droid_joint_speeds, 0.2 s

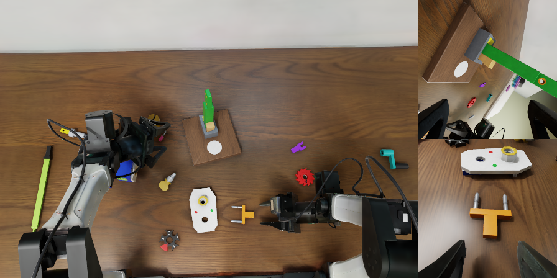R joints -4 97 23 -16 -61 -93, 187 -117 30, 6 87 -49, 100 -6 3, 47. L joints 3 91 51 -12 47 -68, 375 149 149, 47 -70 -54, 58 -22 79, 70. Camera 50 42 932, 38 -1 -93, -3 -100 0

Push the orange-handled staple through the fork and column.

[0.13, 0.02, -0.07, 0.29, 0.02, 0.24, 0.46, 0.00, 0.00, 0.00, 0.00, 0.00, 0.00, 0.22]
